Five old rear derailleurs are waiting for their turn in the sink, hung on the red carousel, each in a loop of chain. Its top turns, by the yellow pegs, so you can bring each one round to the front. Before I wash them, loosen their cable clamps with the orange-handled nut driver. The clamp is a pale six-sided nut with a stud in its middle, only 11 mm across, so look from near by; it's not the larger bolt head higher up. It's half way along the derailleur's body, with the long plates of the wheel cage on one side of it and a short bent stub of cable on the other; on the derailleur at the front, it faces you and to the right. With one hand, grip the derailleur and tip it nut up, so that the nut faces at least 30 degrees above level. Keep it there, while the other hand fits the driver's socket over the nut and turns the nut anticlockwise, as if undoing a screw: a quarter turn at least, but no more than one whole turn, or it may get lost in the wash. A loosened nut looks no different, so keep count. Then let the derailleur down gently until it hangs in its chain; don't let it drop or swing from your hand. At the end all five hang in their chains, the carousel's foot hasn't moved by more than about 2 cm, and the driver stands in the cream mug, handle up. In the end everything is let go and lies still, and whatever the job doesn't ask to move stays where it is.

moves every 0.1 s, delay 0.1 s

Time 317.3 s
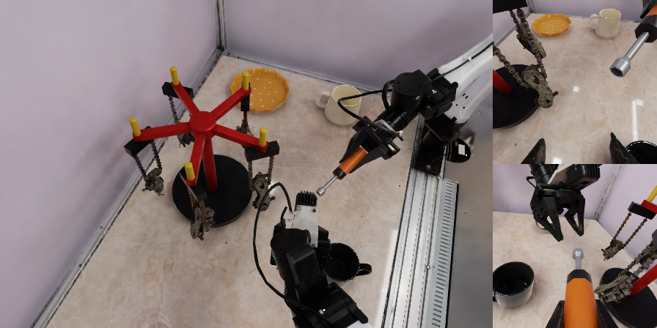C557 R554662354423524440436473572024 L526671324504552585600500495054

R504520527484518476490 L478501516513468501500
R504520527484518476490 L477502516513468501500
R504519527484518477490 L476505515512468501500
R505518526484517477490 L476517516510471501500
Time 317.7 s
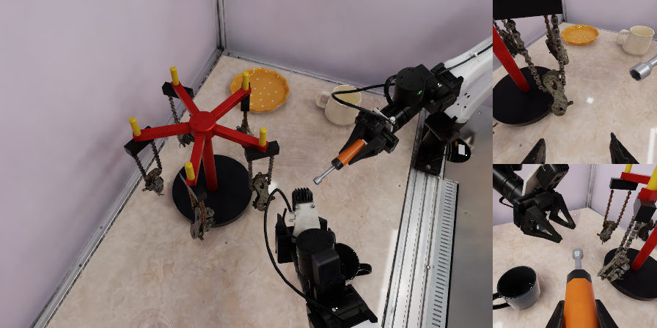C557 R555663360420529448444496583024 L524672329483544588598500519054

R505516526484517478490 L476527516509474501500
R504514523485516480490 L477535516507480501500
R503511521486515482490 L479538516506486501500
R503508518487513484490 L482535515506490502500
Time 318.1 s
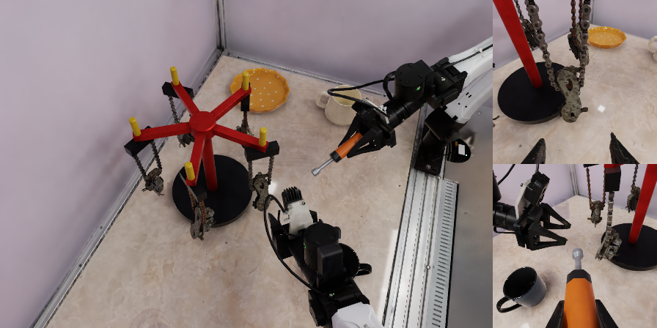C557 R556665366419538455458517589024 L519683335467541585593498537054

R502504520486514484490 L488520510506493503500
R502501521485516484490 L492507504506495503500
R502500523484517483490 L494496499505496503500
R503501523483517482490 L496494498505496502500
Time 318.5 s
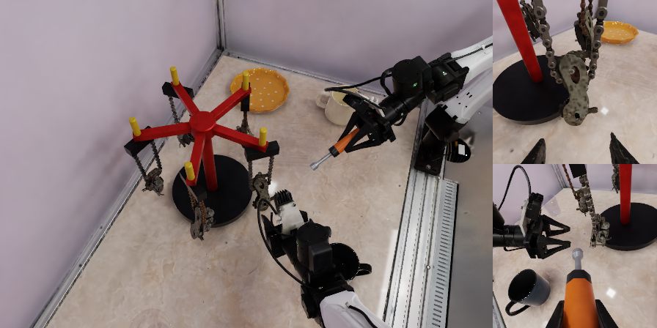C557 R556667370420545460473533591024 L516690339464539584591498540054

R504503523483517481490 L496499496502496502500
R505504522483517481490 L497501495501496501500
R506505521483516481490 L497502495501497501500
R506505520483516481490 L499502497
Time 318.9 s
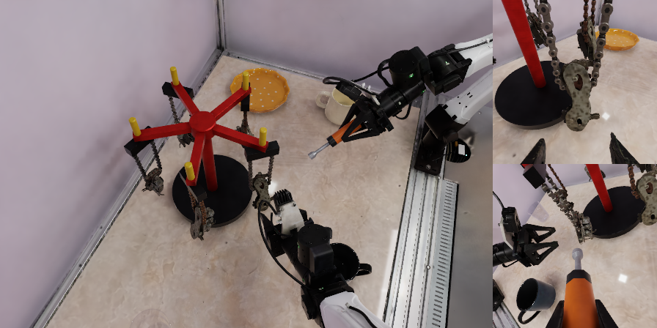C557 R556666377421552467495549587024 L515689339461536585591498542054

R506504514487511486490
R506504511487509486490
R506505509488508487490
R505504510488508487490 L502501500
